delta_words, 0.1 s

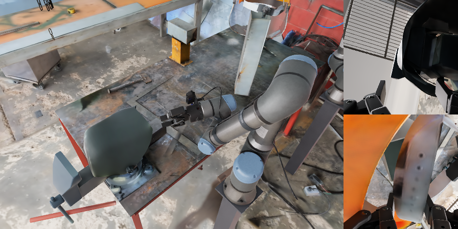R 474 454 1296, -46 87 -15, -31 -32 -90, 38. L -53 760 682, -96 12 -24, 3 95 32, 68. Camera 1085, -1 72 69, 100 2 0

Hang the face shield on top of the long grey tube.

R left 8 down 23 near 22 tipaway 3 tipright 1 close 38 L right 0 close 1
